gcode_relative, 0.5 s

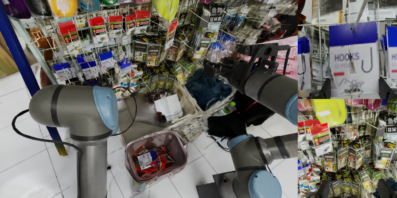R 396 -211 875, 90 5 -43, 5 -100 0, 75. L 621 257 591, 96 24 12, 25 -97 -1, 68. Camera 53 112 1229, 52 -17 -84, -17 -98 9

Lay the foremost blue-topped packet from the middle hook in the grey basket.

T1 G91 G1 X0.0 Y0.0 Z0.0 A0.0 B0.0 C0.0 S74.7
T2 G91 G1 X-42.5 Y-15.6 Z8.8 A-1.0 B4.0 C2.6 S52.9
